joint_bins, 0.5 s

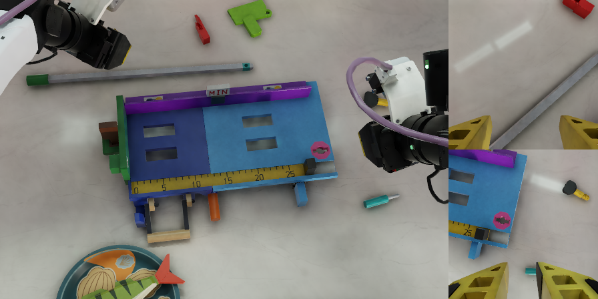R joints 8 77 67 -51 -6 -11, 324 -248 178, 46 17 -87, 34 -94 0, 20. L joints -11 130 112 -42 15 18, 538 151 88, 40 -35 -85, -57 -82 7, 51. Camera 3 2 859, 40 -5 -91, -3 -100 4

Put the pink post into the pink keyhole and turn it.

128 128 128 128 128 128 54 137 144 142 135 98 90 143
